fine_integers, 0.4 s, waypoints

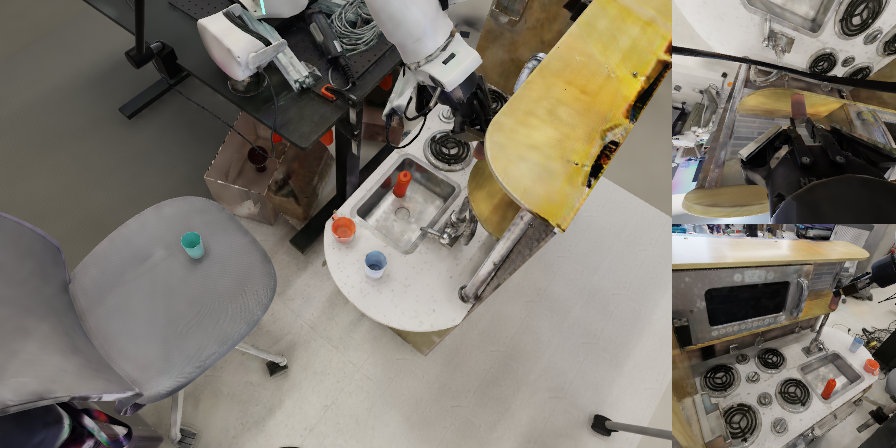R 674 -118 318, 62 25 -75, -37 93 0, 25. Camera 802 -668 934, -30 34 -89, 74 67 0
67422,-11796,31768,-4490,23790,1776,2511

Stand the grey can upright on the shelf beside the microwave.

70050,-12213,30611,-4254,23758,1595,44
